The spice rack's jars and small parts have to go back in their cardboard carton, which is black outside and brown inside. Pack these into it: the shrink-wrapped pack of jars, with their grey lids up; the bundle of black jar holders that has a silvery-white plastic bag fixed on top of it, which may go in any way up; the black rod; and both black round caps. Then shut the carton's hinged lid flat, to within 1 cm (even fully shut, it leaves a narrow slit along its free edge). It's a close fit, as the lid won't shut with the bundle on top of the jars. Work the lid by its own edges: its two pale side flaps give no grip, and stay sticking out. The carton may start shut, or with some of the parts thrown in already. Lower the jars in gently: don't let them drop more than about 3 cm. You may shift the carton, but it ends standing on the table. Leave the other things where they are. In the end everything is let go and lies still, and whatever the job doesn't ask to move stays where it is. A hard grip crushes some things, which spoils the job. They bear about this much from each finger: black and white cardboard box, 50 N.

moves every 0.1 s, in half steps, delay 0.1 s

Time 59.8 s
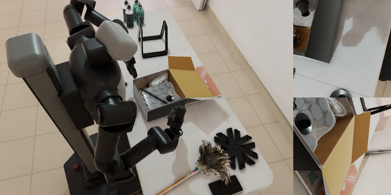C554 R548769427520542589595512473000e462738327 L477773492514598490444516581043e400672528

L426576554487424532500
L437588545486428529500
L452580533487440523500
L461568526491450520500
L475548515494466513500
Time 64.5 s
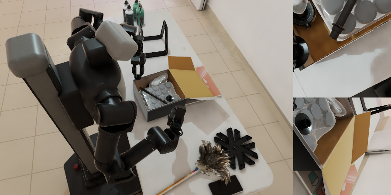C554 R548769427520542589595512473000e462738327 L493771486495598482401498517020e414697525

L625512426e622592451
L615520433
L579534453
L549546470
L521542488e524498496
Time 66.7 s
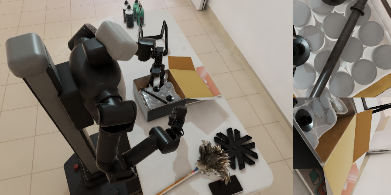C554 R552773429520542589596512473000e468739330 L517775473498598478401502517045e436711517

R584562546e595508529 L539376529486490458534e438446544
R592570550 L552370526481484442516e412446541
R590568558 L549370532479482437506
R587566559 L546372528477484436500
R569546570e586488562 L546376530478482439500
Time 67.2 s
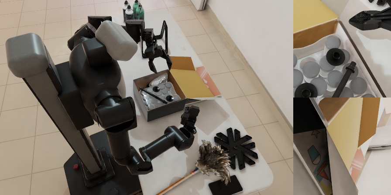C554 R572789440520542589595512473000e486741340 L530745477543583464411546502080e421701524

R551528579e577482558 L544380529479482441500
R530510582 L535402525483486452500e444474498
R519504577 L527422522485490462500e461494493
R510498560 L521446512489492473500
R507496541e528488515 L513470515494494484500
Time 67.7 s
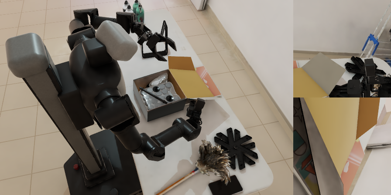C554 R581795458520542589595513473000e501738354 L541717481578548460442580482080e405693526

R504498520e521490499 L504488506497498492500
R502500505 L502498505
L500504504
L500502504
R504496502 L500502504
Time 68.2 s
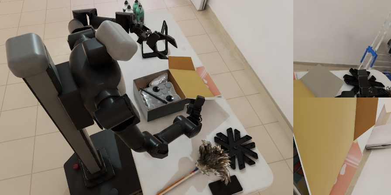C554 R582795461520542589595513473000e504737356 L542714482581542460447582479080e404693525

R504498502 L500502504
hold
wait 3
R502488501507504508500
R503478504513508515500
R505468504519508520500
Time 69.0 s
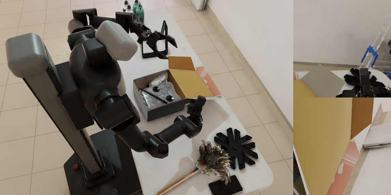C554 R583793462520540589594516472000e505736356 L542715483581542460447582479080e404692525

R502464505526508525500e505498494
R504462502527510528500e507496490
R504460500524506524500
R502450501526502525500
R499444497528502526500
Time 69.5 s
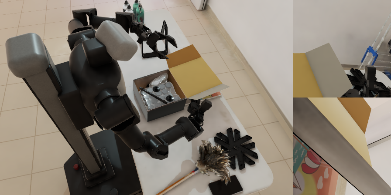C554 R583784463518524595585544473000e505736355 L542715483581542460447582479080e404692525

R495440496518496517500
R490438498510492511500e517492468
R487438494503488504500e523488460
R479444492496484498500
R470444493494484499500
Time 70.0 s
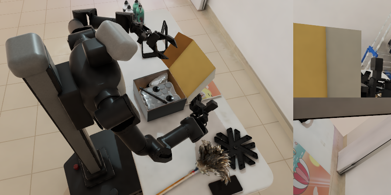C554 R580770461510517598580557482000e507735349 L542715483581542460447582479080e404692525

R465448490492484498500
R458458485488488497500
R456466481487490499500
R458478485491492500500 L484508492499498502500
R473488487494496499500 L468518487498498504500
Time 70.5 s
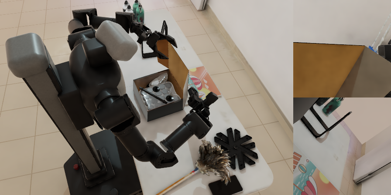C554 R571759458499526597582556486000e509733341 L541715483582542461447582479080e403692525

R490494478 L443534476498500508500
R500496480 L450530479498500508500
R509498476 L436540472498502508500
R517490449 L416564467496500509500
R533484416 L402584459491498514500
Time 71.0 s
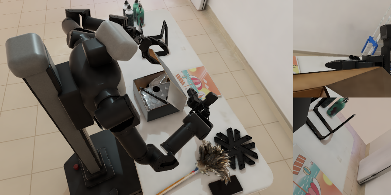C554 R569757453497527596582555487000e509732336 L528724477579547460442579478080e392690521

R546478393 L410600462491498514500
R546476387 L419610466492498512500
R546480387498500499540 L435616474493498510500
R544484392497500501540 L446616479497498507500
R538486410499502502540e502482472 L461610484
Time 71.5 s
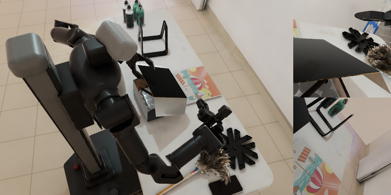C554 R580751427496527596582555487015e512725323 L508749469575552459436572475080e375699506

R532488427500502500540e500488482 L469604486e499522484
R520494452500502500533 L471578486e495518482
R514498465498502499522 L469550486
R506500483500500500511 L459512494
R502504492 L450488503
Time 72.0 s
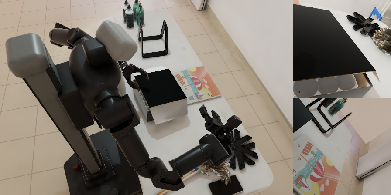C554 R586748413497527596582555487069e513721318 L498769466574553458434571474080e371699502

R499504497 L449464525
L448454540
L462464538
L476476528
L490488513
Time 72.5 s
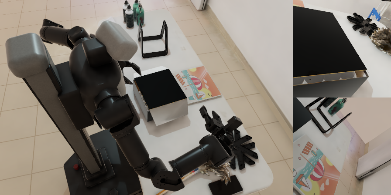C554 R586748413497527596582555487070e513721318 L488761472574553458434571474080e363691497

L497496505
hold
hold
hold
hold
